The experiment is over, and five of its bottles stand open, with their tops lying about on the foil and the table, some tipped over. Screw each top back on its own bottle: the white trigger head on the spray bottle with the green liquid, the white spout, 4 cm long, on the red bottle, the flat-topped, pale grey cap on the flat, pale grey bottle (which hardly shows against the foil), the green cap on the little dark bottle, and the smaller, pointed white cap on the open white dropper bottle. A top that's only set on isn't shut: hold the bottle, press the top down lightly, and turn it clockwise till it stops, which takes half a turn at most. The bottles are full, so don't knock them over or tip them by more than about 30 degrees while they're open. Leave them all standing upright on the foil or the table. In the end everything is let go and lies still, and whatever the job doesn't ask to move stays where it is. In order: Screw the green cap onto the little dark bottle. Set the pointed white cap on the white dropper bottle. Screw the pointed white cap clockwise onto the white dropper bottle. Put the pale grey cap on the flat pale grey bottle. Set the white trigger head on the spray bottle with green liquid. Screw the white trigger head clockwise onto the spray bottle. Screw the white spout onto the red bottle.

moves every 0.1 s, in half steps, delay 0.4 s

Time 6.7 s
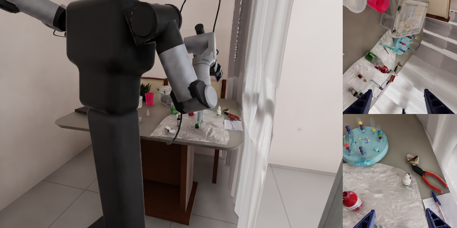C521 R556550513535559573591499457056e524548418 L415518557569561540537423552058e343456472

R480540496478476503500e530484499
R475550487470466507500e540476501
R473552479470462509500e547472499
R480542472472464510500e545468498
R481530468473466510500e542468501
R488516473480474508500e533474503
R497508482490484505500e521484501
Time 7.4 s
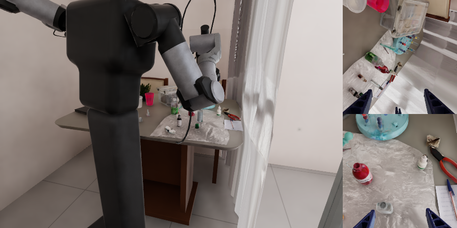C521 R549559512516572567598498479056e530545418 L415518557569561540537423552058e343456472

R503502492495494503500e509494499
hold
hold
hold
hold
